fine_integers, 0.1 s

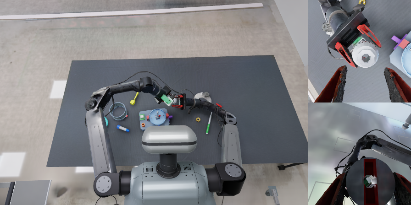R 466 -75 189, -7 92 38, -96 3 -27, 48. L 460 -41 252, 4 -53 -85, -58 68 -45, 43. Camera 23 44 1189, 40 1 -92, -3 -100 -2
46645,-7474,18890,-10440,7089,11852,4788,46028,-4086,25240,9047,-27496,8086,4342

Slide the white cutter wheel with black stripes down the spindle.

46646,-7491,18888,-10445,7086,11851,488,46069,-4629,25234,9263,-27285,8189,4372
